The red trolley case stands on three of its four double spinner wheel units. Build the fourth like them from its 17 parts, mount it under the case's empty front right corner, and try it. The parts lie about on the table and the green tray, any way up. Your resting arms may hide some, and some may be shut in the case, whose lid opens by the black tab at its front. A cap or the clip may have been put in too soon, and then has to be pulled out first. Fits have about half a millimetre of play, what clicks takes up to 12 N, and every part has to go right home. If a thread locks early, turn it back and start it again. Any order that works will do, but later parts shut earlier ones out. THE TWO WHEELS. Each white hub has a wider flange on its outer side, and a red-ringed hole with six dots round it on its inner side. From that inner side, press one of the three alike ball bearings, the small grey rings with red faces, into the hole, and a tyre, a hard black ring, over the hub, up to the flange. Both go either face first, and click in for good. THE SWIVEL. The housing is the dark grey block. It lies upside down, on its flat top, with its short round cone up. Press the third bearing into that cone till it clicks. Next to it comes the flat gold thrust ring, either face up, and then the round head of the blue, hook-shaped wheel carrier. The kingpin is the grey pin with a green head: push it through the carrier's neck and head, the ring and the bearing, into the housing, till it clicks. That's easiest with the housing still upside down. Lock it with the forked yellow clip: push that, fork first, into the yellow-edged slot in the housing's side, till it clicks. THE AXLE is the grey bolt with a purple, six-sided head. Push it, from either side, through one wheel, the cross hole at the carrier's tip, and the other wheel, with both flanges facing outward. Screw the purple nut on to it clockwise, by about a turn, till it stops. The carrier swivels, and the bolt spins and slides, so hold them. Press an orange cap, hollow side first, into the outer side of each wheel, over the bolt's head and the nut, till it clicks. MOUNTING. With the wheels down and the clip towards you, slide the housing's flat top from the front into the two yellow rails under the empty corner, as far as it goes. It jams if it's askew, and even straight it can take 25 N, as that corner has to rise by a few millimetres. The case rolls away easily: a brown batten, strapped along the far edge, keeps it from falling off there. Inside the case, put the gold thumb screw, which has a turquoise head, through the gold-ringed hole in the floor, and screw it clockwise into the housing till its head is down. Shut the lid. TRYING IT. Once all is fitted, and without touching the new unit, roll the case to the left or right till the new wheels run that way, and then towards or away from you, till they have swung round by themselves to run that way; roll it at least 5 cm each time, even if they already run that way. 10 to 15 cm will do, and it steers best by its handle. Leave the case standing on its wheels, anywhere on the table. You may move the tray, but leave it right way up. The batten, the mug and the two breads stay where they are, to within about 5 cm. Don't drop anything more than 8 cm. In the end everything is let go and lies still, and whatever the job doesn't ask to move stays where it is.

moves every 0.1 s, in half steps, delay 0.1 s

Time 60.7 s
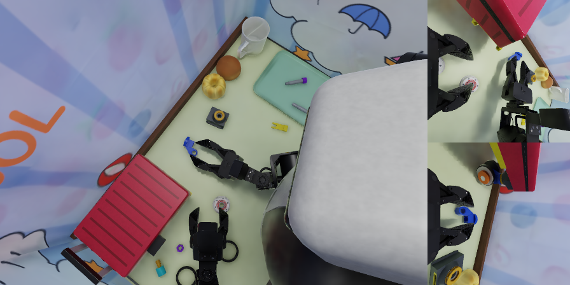C577 R480706292416531543541486590039e614650277 L495704245501577564600500499059e515617130

R496504485
R498504491e495506519
Re497504522
hold
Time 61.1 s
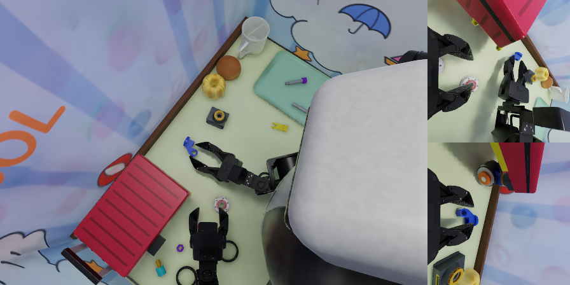C577 R480706291416530545543484589039e612651280 L495704245501577564600500499059e515617130

hold
hold
hold
R500516500500502503500
R500528500
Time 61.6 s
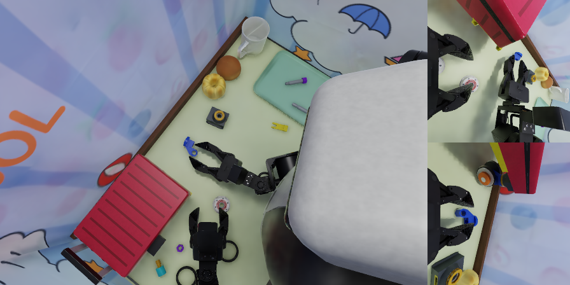C577 R479707291416529545543485589039e611652281 L495704245501577564600500499059e515617130

R502530499500502503500
R500520500e479510531
R500520500e479512539
R494514499
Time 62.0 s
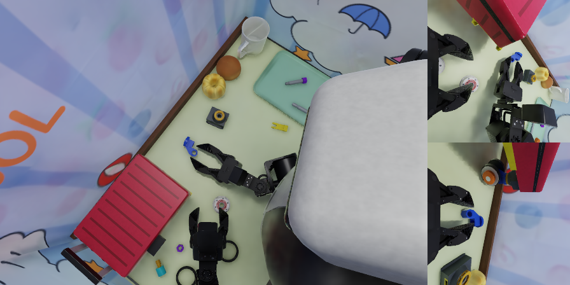C577 R480712291416529547545486588039e608653283 L495704245501577564600500499059e515617130

R496510498
R500510500
R499510498e486506521
R499510498e482506526
